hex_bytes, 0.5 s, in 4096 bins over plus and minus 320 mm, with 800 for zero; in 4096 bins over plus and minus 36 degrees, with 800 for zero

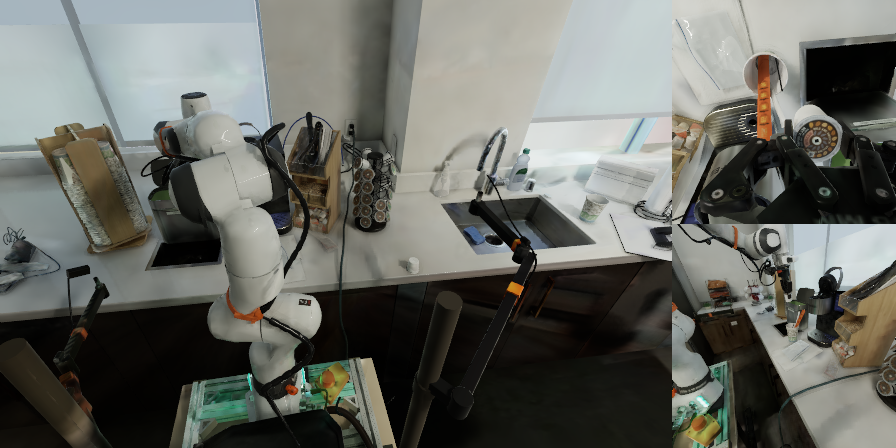R -425 609 1025, -7 99 15, -100 -7 -4, 48. Camera 915, 0 59 80, 100 0 0

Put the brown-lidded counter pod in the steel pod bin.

73AAFF84F7987AB8B4E94
